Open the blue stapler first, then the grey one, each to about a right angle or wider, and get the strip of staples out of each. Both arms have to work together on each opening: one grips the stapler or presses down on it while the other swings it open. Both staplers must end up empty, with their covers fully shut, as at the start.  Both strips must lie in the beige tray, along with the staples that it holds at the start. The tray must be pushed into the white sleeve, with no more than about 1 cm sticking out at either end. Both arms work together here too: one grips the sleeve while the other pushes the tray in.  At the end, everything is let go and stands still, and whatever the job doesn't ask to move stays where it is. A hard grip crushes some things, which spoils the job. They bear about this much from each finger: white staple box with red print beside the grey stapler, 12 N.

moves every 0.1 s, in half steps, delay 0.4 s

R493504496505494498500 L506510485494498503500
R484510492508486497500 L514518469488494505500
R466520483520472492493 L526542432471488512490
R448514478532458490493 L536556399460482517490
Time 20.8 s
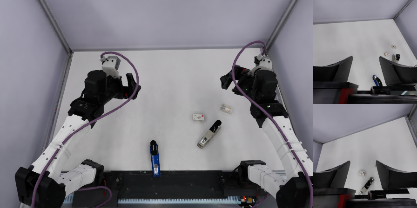C560 R570682380489538592593537497092 L466678374543539581590473465091

R436506476545448487490 L535570376451474522485
R426496478552440486495 L527572370448466527491
R423490478557436486492 L518566374448458527486
R422488478559434486495 L518562379449454530491
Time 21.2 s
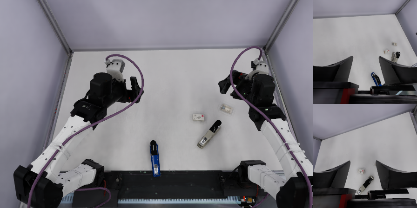C560 R567690377482538590593535504086 L472684366542550576591474467082

R421486475561434486491 L515566379448452532486
R419486474563434487494 L514568377449452532491
R418492471563434487491 L513562379450454531488
R420494468563434487494 L515558379454456528493
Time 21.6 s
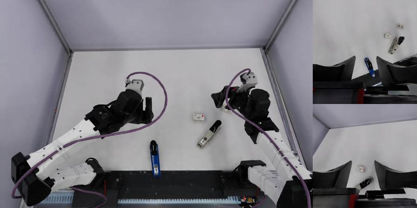C560 R558698372459526587590529534077 L482697344529574560596479479067

R423490467563436487494 L508554414466462523495
R424484468565436488500 L505556442474470516500
R422476480561446491500 L498542474485478508500
R420472493553456494500 L493532492491486504500
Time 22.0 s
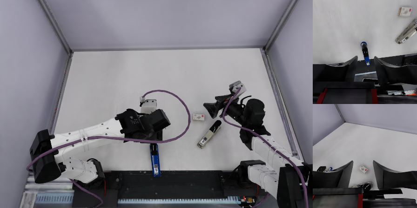C560 R547704367435514574576517563067 L488709325507591541600493497053

R433466504543472495500 L490522497495492504500
R451458515534486500500 L491514500496494503500
R474452525530496502500 L490508502498494504500
R488456528523500503500 L488506501497494505500
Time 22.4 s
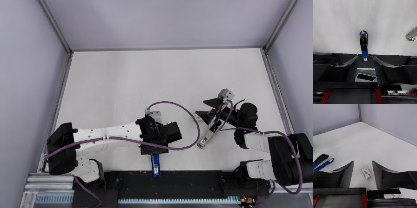C560 R536708363417506555556502583065 L490717318499595532600499507053

R495468522517502502500 L486506502499496506500
R498470521515504501500 L487504500499496506500
R497472519515504501500 L487504500499496506500
R497472519513504500500 L488504501
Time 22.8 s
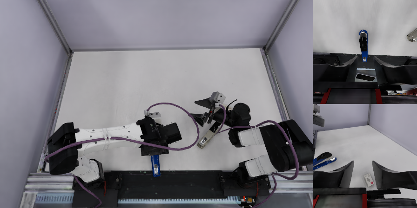C560 R530707362413502549548495587065 L490718317500595531600498508053

R498476517511502501500 L488502501
R500484513508502502500 L491502500
R502492505 L494500499
L496500500
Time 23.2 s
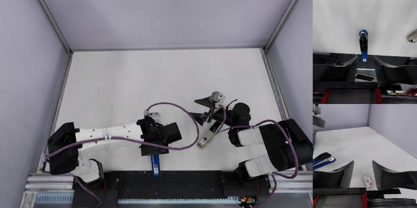C560 R530705363413500549549492587065 L490718318499595531600498510053

R502504501
R501506498
R501506498
R501506498
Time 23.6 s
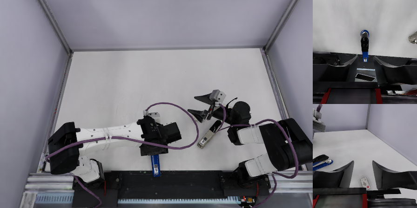C560 R530702365413497550550488586065 L489719318497595531599500510053

R501506498
R499506497
R499504497
hold
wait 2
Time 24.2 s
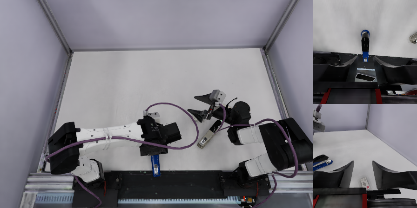C560 R530703365413497550550488586065 L489719318497595530599500510053

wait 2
L499518506
L498538512
L498554517
L502558521
L510548523501500494500
L516540522503502490500
L518528518503502490500
L516522513502502492500
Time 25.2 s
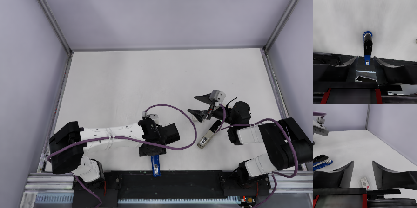C560 R530703365413497550550488586065 L487724318494595530599503511053

L515512510501502494500
L512506506
L509502505
L508500502
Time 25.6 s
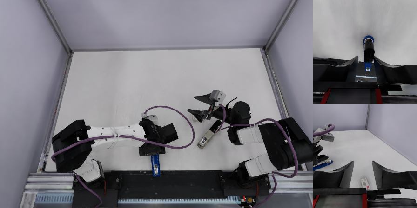C560 R530703365413498550550488586065 L486731321494595530599502512053

L507500504
L505500503
L505500503
L504502500499502497494
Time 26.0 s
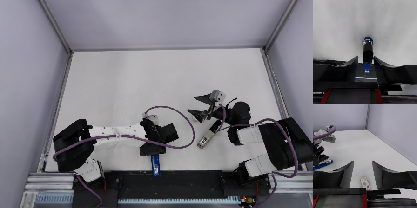C560 R530703365413498550550489586065 L487732321495595530599502512053

L503502499499502497494
hold
hold
L502498496
L502498496
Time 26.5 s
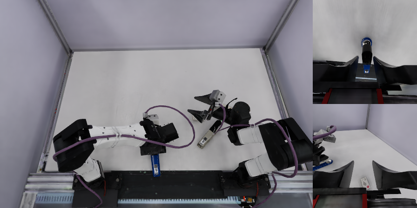C560 R530703365413498550550489586065 L488732322496595531599501511048

L502498496498500499460
L502498496498500499460
L501498498500500500464
L501498498500498500473
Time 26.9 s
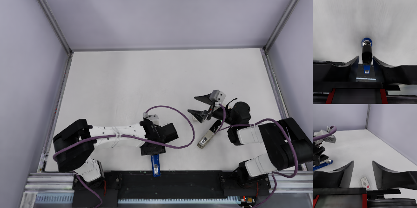C560 R530703365413498550550489586065 L487732322496595531599501511048

L501498498500498500473
L501498498500500500473
hold
hold
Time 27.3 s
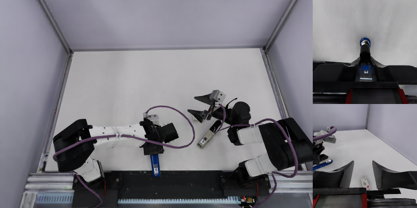C560 R530703365413498550550489586065 L488732322497595531599500510028

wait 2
L499488502494498495490
L498480504485498490490
L497470505467496476490
L496460507454496467490
L499456506445498458490
L506456501440504451490
L515456497438506446490
L521452495437508443490
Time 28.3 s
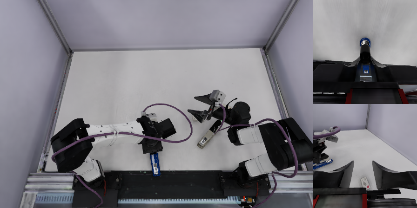C560 R530703365413498550550489586065 L486731324501598520598495517028

L542442519439498444490
L561434547441490445490
L584422586445474449490
L596416610447464455490
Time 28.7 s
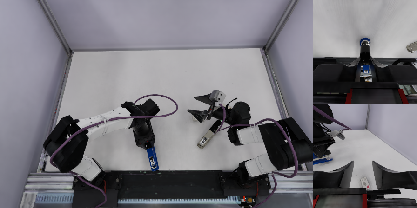C560 R530703365413498550550489586065 L482727326519598493595483527028

L600422619447456459490
L600432621442450463490
L595434617439446466490
L592430617438444468490
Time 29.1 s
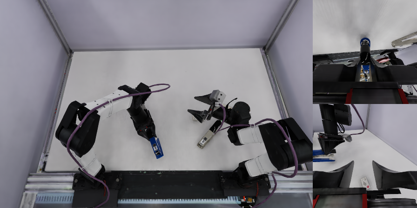C560 R530703365413498550550489586065 L490722340538589474587475543028

L584426607442448468490
L576422593449454469490
L557430563456464473490
L543438543463474476490
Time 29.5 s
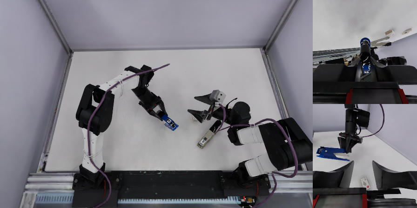C560 R530703365413498550550489586065 L503719361554578468571478567028

L527446521473484479490
L520452510481490481490
L513456505485494481490
L512460504490496481490
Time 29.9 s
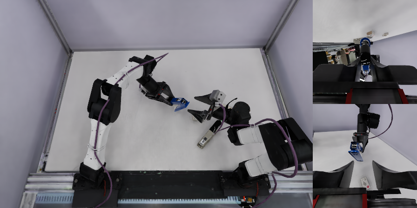C560 R530703365413498550550489586065 L511714373565569468555486583028

L512460504492496480490
L512460506492496480490
L511462506494498481490
L512468504495500484490
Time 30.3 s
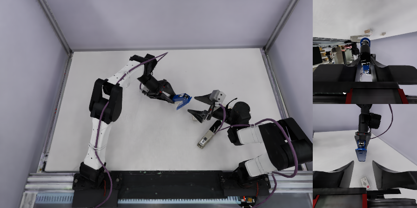C560 R530703365413498550550489586065 L512714374566567467552491585028

L509476500496500487490
L507490495496500491490
L503500495
L500506496
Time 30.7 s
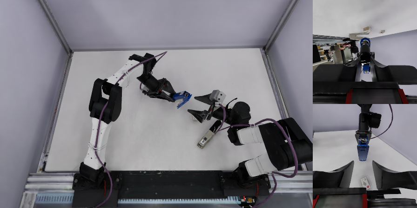C560 R530703365413498550550489586065 L513710375570563467550490586028

L497508496
L497510496
L497510496
L498506499
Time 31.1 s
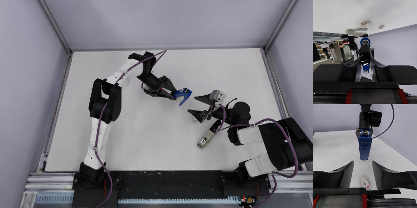C560 R530703365413498550550489586065 L514707375573560466549489586028

hold
hold
hold
R485504512497500496500
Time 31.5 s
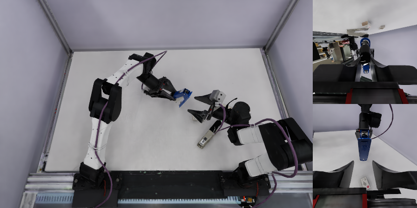C560 R530703365413498550550489586065 L514709374573559465549490586028

R467508524497500494500
R452512536495500493500
R448510548497502492500
R457508548500504491500
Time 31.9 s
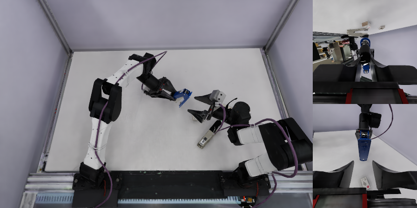C560 R530703365413498550550489586065 L514709375573559466549490586028

R465506542502504492500
R473500535505504494500
R478496529506502497500
R486496522506502497500
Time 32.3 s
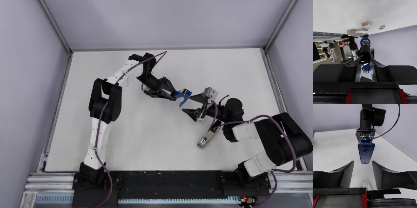C560 R523705367413502549548492587065 L514709375573559466549490586028

R490490520508502497500
R492488516508500497500
R492488516508500497500
R493488514507498499500
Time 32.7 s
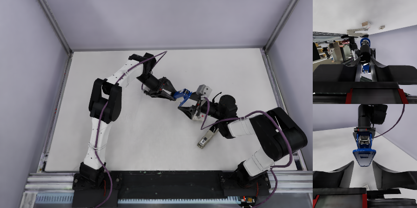C560 R520707371413505550549493587065 L514709375573559466549490586028

R491486513509498500500
R492488512507498499500
R495494506505498498495
R497496501504498500495
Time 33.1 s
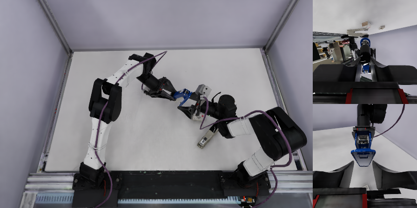C560 R519708371414505551550493586065 L514709375573559466549490586028

hold
hold
hold
R499496497
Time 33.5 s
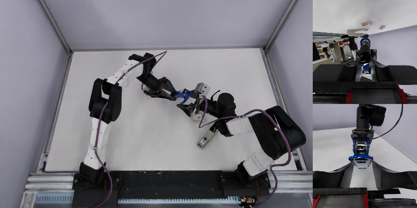C560 R519706373414504550550489586061 L514709375573560466549490586028

R501496498502500501460
R501496498500500500460
R500498500500500500460
R504498502500502500464
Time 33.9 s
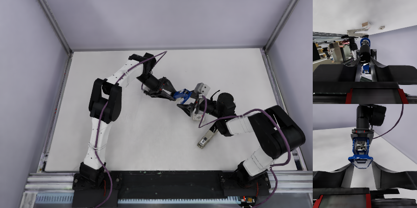C560 R519706373414504550550489586061 L514709375572560466549490586028

R504498502500502500464
R504498502500502500464
hold
hold
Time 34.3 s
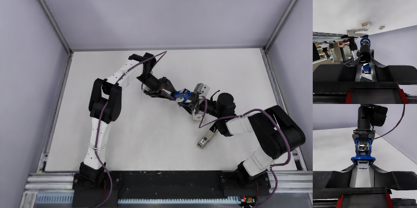C560 R518706372413504549548489587037 L514709375573560466549490586028

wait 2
R498502499496500495490 L488498501503498508490
R496506500492500489490 L477498506506496514490
R489518494484496478490 L449502507513490531490
R481528493480494469490 L423502510520484544490
R473542486476490463490 L404508507525480556490
R472560476470488458490 L395522498523476564490
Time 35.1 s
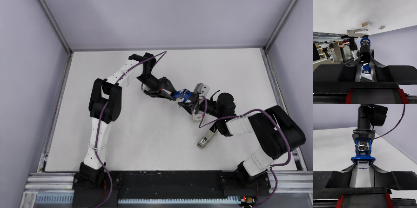C560 R518707372413506549549490587037 L513709375572561466549491587028

R476580472464490452490 L394538492519476568490
R481590468461490449490 L397546490516476569490
R484584474463492449490 L402544494513478565490
R484578478465490450490 L404540498512478565490
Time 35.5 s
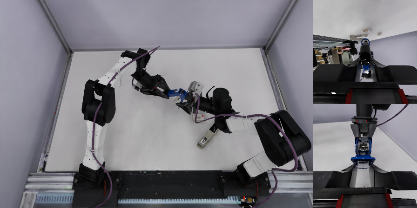C560 R514708371413520545543489590037 L502706377561577479544489589028

R485564485468492452490 L412536504510482555490
R488554489470494453490 L420532506507484544490
R488540492472496454490 L427528505503486538490
R488532494474496455490 L432524505503488533490
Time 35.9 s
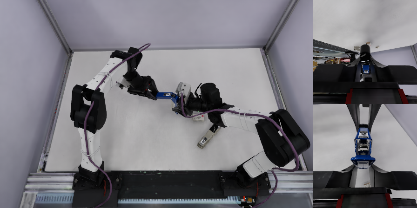C560 R510716369417543536536493593037 L488708376538592492538493592028

R489528494476496456490 L437524504501490530490
R489524494477496457490 L437524504501490525490
R489522494477496457490 L443528502499492520490
R489522494478496455490 L444534500497492514490
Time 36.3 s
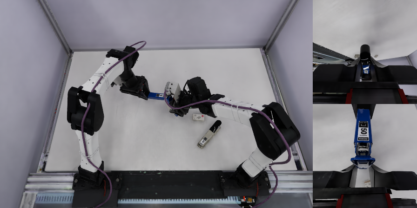C560 R507720369427561529533494594037 L479710378524597497535494594028

R490524493478496455490 L447540498496492512490
R492526489478498455490 L451546495494494511490
R497526487478498455490 L457546496495494509490
R499524488480498456490 L462548496496494507490
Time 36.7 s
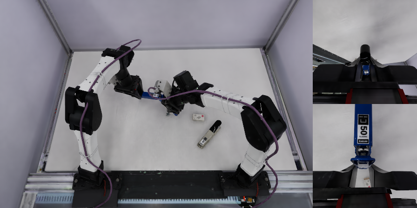C560 R504721371441578521529496595037 L470711380515599499531496595028

R504522488483498462490 L470544493496496507490
R507520486484498469490 L477538493496496507490
R510516485489500478490 L487528491497498505490
R512514486492500485490 L490524493497498505490
